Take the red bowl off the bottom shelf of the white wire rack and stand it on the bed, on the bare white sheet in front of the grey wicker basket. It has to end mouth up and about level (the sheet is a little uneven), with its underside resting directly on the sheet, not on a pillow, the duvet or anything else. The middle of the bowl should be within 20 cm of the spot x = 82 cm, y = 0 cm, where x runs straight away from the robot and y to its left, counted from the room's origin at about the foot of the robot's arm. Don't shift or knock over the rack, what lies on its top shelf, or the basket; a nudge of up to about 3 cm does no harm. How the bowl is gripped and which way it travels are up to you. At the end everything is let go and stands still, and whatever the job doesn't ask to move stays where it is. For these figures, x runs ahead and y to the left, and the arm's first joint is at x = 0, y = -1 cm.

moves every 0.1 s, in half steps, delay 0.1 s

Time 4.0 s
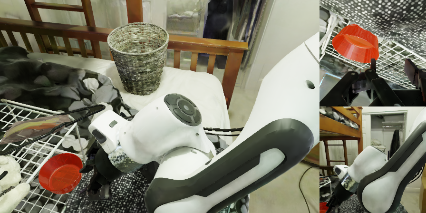C544 R451636323436577507518523404049e587534304

R490500506
R494500506
R498500506
hold
hold
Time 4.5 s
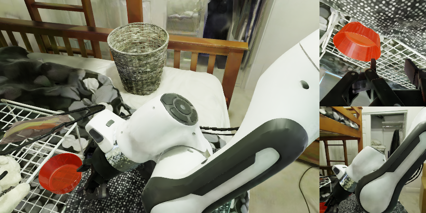C544 R449636324436576507518524405049e585535305

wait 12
R494506502
R486514505
R460534508
R437554513
R415572516
R401582517
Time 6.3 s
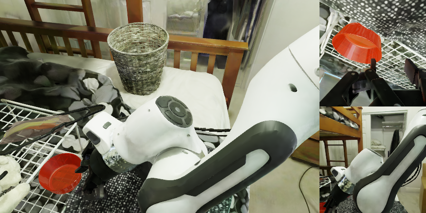C544 R446641325436577506519524405049e581538306

R403580513
R406574511
R418560508
R428546506
R442532505
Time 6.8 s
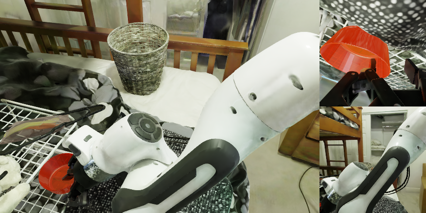C544 R433654327436577506519523405049e568548309

R454520502
R466512500502502502460
R476506499502502502460
R482504497500502500460
R486502497500502500463
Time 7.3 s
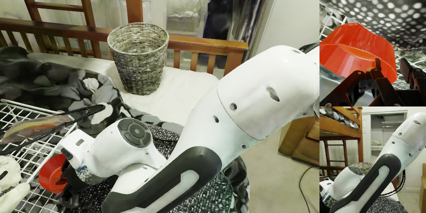C544 R429656328436576506519524405027e564553309

R486502499500502500473
R488502499500502500482
R490504499500504500491
R492504498498504500494
R496504498498502500494
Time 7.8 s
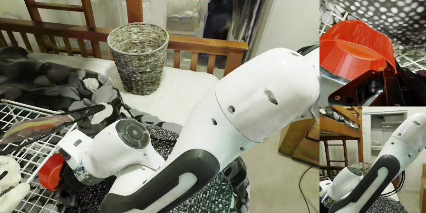C544 R428656328435576507518525405006e564553308

R498504498498500500494
R502504500
R502504500
R504504500
R504504500
R506494496
R508484492
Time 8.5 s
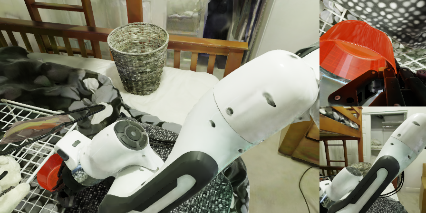C544 R427656327435576507518524405006e563554308

R507466478
R508446464
R519430447
R533420438502496498494
R563422437502496496494
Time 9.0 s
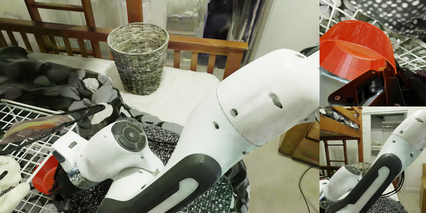C544 R426651321434575506518524405006e566551306

R589430441502494496494
R622440454502494496494
R644448463502494496494
R651454480502498498494
R652458498502502500494
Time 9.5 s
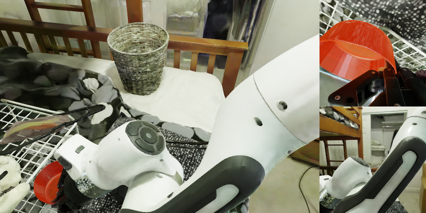C544 R439643312435576503522523405006e576541302

R643464525504506500494
R636468545504510500494
R628472576504518500494
R621474600502524502494
R617478628502530502494
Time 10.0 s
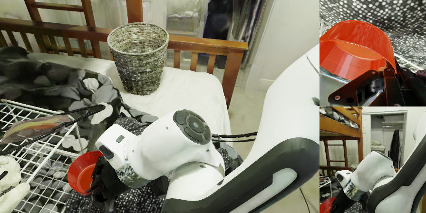C544 R458640321437577508516523404006e589533303

R614480646502534502494
R606482659502536502494
R600482663502536504494
R594484665500536504494
R590488666500536504494
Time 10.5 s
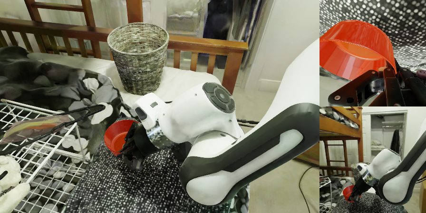C544 R474640352440577522495524403006e596530307

R586492664500534502494
R584496660502532502494
R580502656502530502494
R576506656502530502494
R574514662502528504494
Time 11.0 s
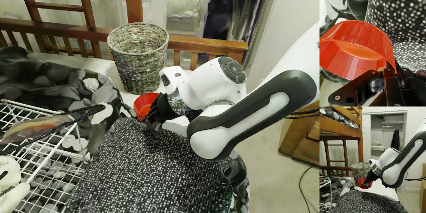C544 R490641384447577534474523406006e599531314

R572518665502526504494
R571526667504526504494
R568532665504524504494
R564538661504522504494
R564544661504520502494
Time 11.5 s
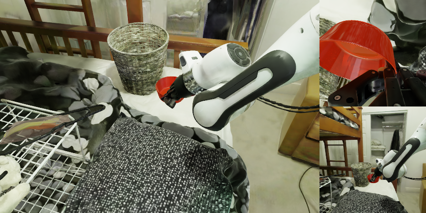C544 R505648414453577543458523412006e599536327

R566550663504520502494
R566554663504520502494
R564562661506516502494
R562568661506514502494
R558580657506510502494
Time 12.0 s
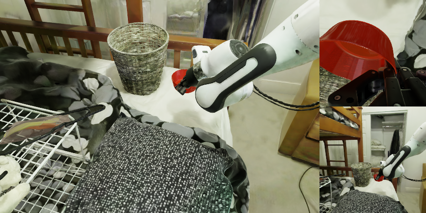C544 R520660442460578548445522419006e600547343

R556588655508508502494
R545598642508506500494
R535604630508504502494
R521600607508500502494
R513596591508498502494
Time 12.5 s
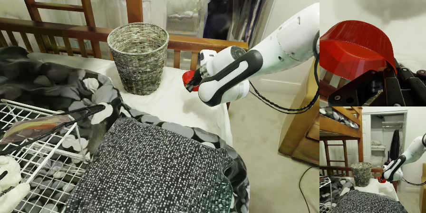C544 R532680465464578550439521423006e602564359

R504578572510496501494
R497564558510494501494
R492540542510494501494
R490520533510494499494
R489500525508494500494
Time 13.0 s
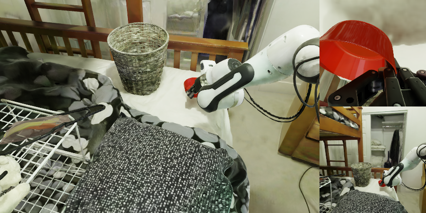C544 R534695473463578551439521424006e602579367

R489488519508494500494
R489482515508494500494
R493482510508494500494
R494484508508494498494
R494486508506494498494
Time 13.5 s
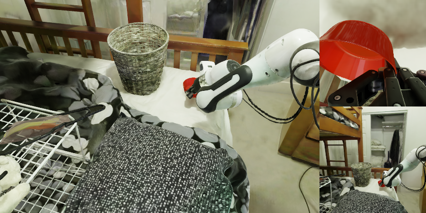C544 R534695475463577552439522423005e602581368

R496488506506496498494
R496490504
R498494500
hold
hold
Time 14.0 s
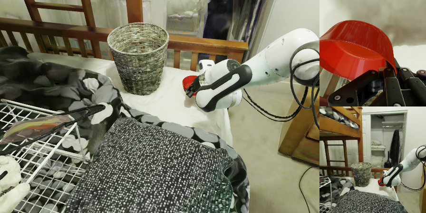C544 R533694476462576553441524423005e602582368

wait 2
R500506498
R500512498
R502514498
R502518498
R502522500
R502520502
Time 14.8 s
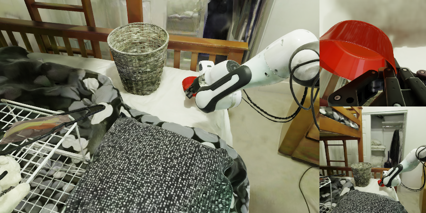C544 R533695475462576552441524423005e602582368

R502520504
R500520506
R500518508
R500520508
R500524506
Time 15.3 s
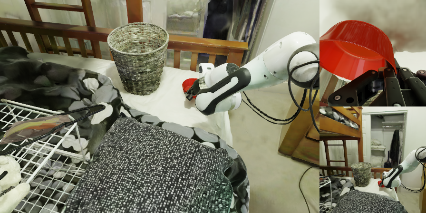C544 R533697475462576553441524423005e602584369

R500526504
R500500500
R500500500500500500494
hold
hold
R500500500500500500536
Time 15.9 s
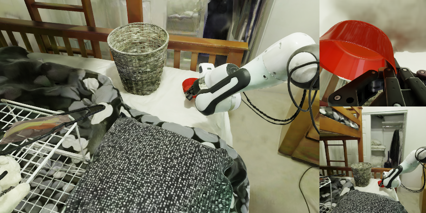C544 R533697475462576553441525423005e602584369

R500500500500500500536
R500500500500500500534
R500500500500500500525
R500500500500500500516
R500500500500500500507
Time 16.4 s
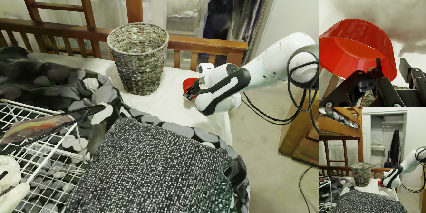C544 R533697475462576553441525423042e602584369

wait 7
R504492494
R507484490
R519460473
R530436456
R543410438
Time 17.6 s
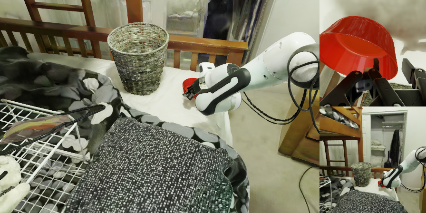C544 R533694475462574555441526424041e603580368

R554392423
R558394417494500498500
R558404415494500496500
R548430425494500496500
R539452436494500498500
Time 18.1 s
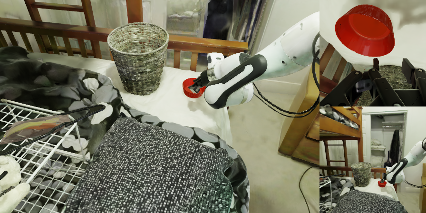C544 R539677467462574555441527424041e608566363

R528474451494502498500
R522488463494502500500
R517494473494502500500
R513496479494502502500
R513496481
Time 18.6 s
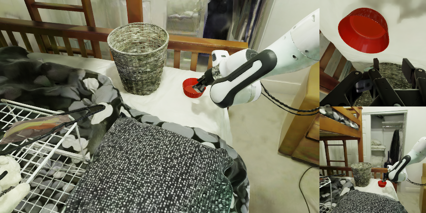C544 R542674463462575554442526423041e610559359

R511496483
R511496485
R505496490
R502496492
R500498496
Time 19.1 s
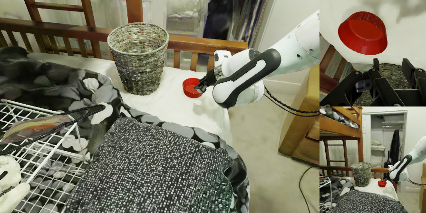C544 R543673461462575554441524423041e612558359

hold
hold
R500504502
R500504502
R500504502
hold
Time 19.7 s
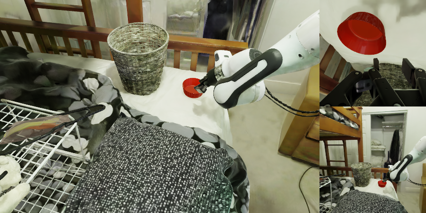C544 R543673461462576553441524423041e612557358

R498502504
R498500504
R498500504
R498500504
R498500504
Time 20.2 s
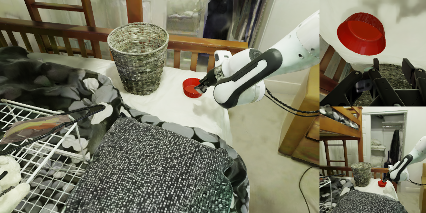C544 R543673461462576553441524423041e612557358

R498500504
R498500504
R498500504
R498500504
hold
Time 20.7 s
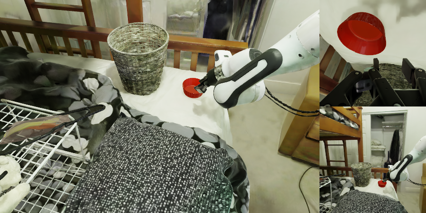C544 R543673461462576553441524423041e612557358

hold
hold
hold
hold
hold
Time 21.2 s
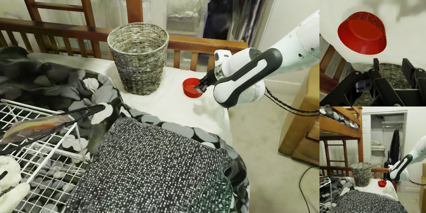C544 R543673461462576553441524423041e612557358

done
